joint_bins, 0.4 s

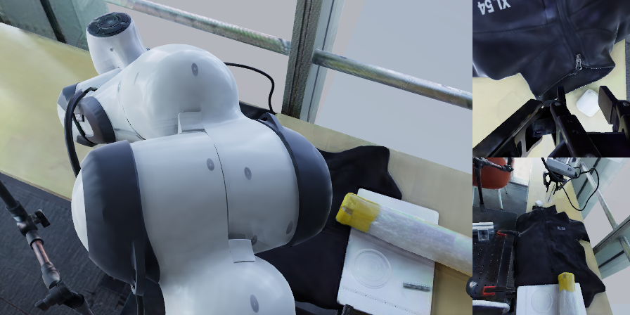R joints 14 29 27 -109 -21 135 -29, 486 400 194, 0 -1 -100, -99 15 -1, 39. Camera 54 -2 1036, 48 21 -85, 40 -92 0

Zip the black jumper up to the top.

127 128 129 128 127 128 129 111
